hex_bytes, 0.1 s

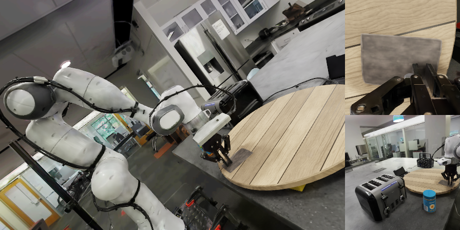R -25 362 626, 1 100 -4, -97 0 -25, 15. Camera 432, -12 15 98, 78 62 0

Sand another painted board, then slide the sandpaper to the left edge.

7B57BF7F57F07BA7F2D5D
